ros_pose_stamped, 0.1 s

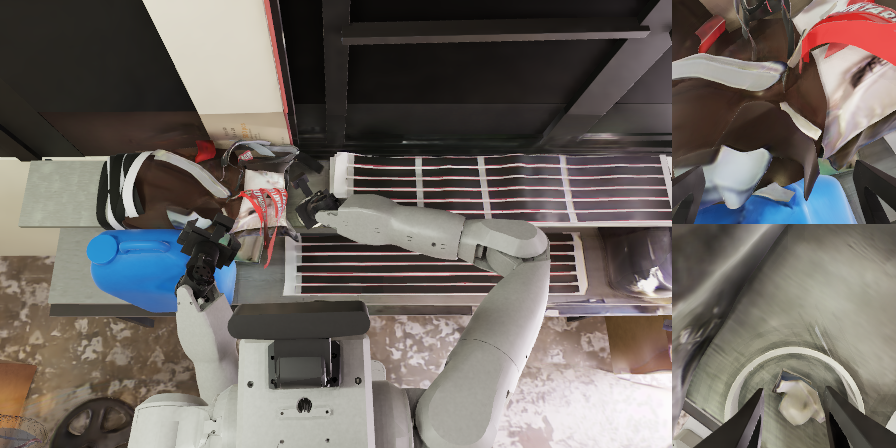R 551 22 314, 37 26 -89, 56 -83 0, 37. L 443 251 461, 78 1 -62, -33 -84 -43, 89. Camera 62 -40 1580, 33 -1 -94, -2 -100 0
right_pose: {position: {x: 0.5507, y: 0.0217, z: 0.3138}, orientation: {x: -0.930, y: -0.285, z: -0.222, w: 0.069}}
right_gripper: {position: 0.0375}
left_pose: {position: {x: 0.4434, y: 0.2513, z: 0.4605}, orientation: {x: -0.865, y: 0.252, z: -0.415, w: 0.126}}
left_gripper: {position: 0.0889}

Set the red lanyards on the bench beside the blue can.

right_pose: {position: {x: 0.5393, y: 0.0172, z: 0.3447}, orientation: {x: -0.927, y: -0.293, z: -0.221, w: 0.076}}
right_gripper: {position: 0.0659}
